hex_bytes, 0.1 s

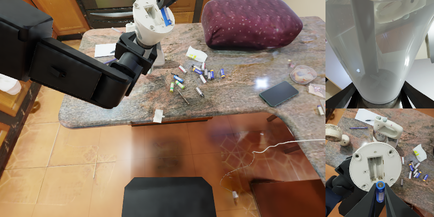R -1 156 352, -26 87 43, 87 1 50, 13. L -54 274 393, 36 -6 93, -85 -43 30, 58. Base. Camera 520, -1 87 49, 100 1 0

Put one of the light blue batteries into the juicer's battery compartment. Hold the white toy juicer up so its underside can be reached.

89E7FD81B8158447EDFFF800800800800800800D26800800800
